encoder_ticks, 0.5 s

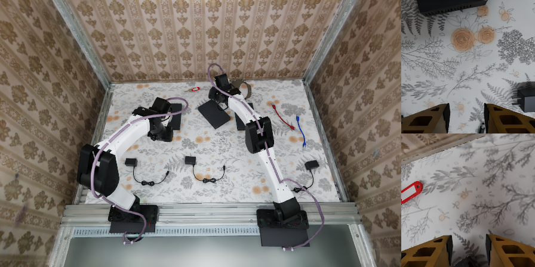R joints 22 160 145 -32 1 31, 626 -30 39, 63 26 -73, -1 -94 -35, 31. L joints -24 91 69 -55 -2 -12, 309 195 122, 23 -5 -97, -13 -99 2, 31. Camera -161 -9 975, 50 5 -86, 4 -100 -3
2295,3863,3695,1689,2055,2404,31,1778,3078,2837,1421,2025,1907,31

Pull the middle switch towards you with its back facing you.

2301,3885,3703,1707,2079,2408,30,1778,3078,2837,1421,2025,1907,30
